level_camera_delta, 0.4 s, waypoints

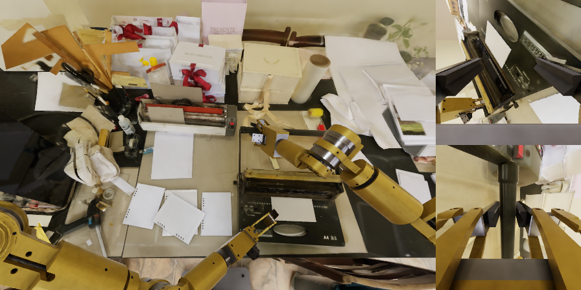R 167 626 414, -15 69 70, 2 -71 70, 28. L 173 635 72, 63 64 43, -53 77 -36, 91. Camera 703, 3 88 48, 100 -4 0

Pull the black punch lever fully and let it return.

R500475496509500500472 L499502499498498500500
